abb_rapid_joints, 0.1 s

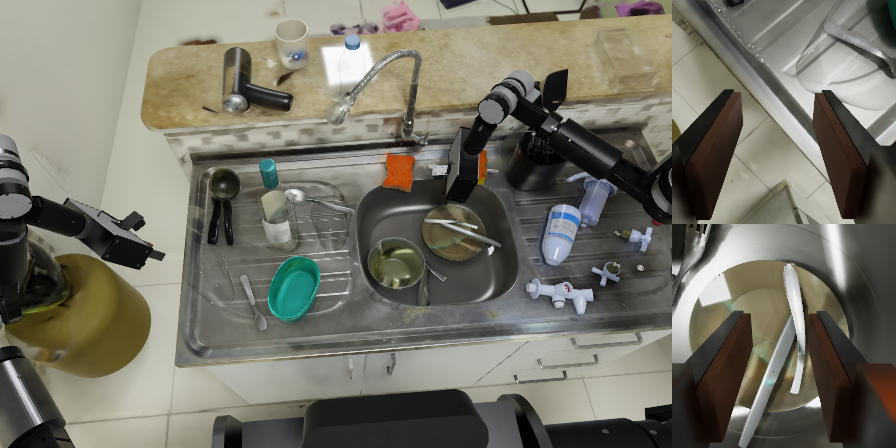R joints 3 75 2 -58 96 90 -31, 593 -242 156, -1 13 -99, 97 -25 -4, 23. L joints 0 52 120 98 -100 -129 155, 423 385 308, 18 -30 -94, -65 -75 12, 30. Camera 5 46 1108, 49 -2 -87, -7 -100 -2
T_ROB_R: MoveAbsJ [3.0,75.1,2.4,-58.4,96.4,89.5,-31.1], vmax, fine, tool0;
T_ROB_R: g_MoveTo 23.0;
T_ROB_L: MoveAbsJ [-0.2,52.2,119.8,97.6,-99.9,-129.0,154.7], vmax, fine, tool0;
T_ROB_L: g_MoveTo 29.6;

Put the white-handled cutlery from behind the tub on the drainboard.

T_ROB_R: MoveAbsJ [-0.8,75.2,1.3,-56.0,94.7,88.0,-43.1], vmax, fine, tool0;
T_ROB_R: g_MoveTo 22.0;
T_ROB_L: g_MoveTo 29.3;
